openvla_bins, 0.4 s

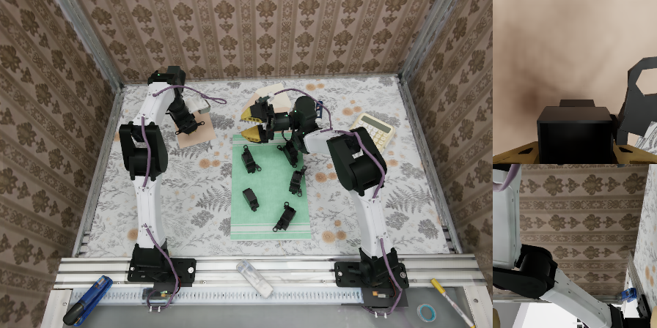R -4 -118 933, -99 11 -7, 0 50 86, 78. L -209 -137 1102, 14 40 90, 53 74 -41, 30. Camera 943, -5 -48 -88

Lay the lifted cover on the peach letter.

128 128 128 128 128 128 211 128 128 128 128 129 128 0
